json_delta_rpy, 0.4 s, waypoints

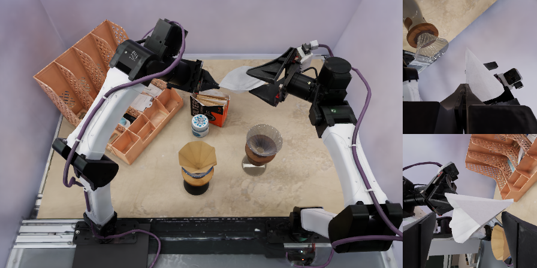R 320 -137 378, 57 82 -10, 14 -22 -97, 90. L 309 -29 373, 32 -59 -74, 78 -29 56, 0. Camera -165 6 966, 48 0 -88, 0 -100 0

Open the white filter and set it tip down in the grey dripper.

{"right": {"position": {"x": -2.3, "y": 4.8, "z": 10.6}, "rotation": {"roll": 0.3, "pitch": -0.3, "yaw": 0.0}, "grip": 1.00}, "left": {"position": {"x": -8.2, "y": 5.6, "z": -17.5}, "rotation": {"roll": 5.5, "pitch": 6.7, "yaw": 2.5}}}
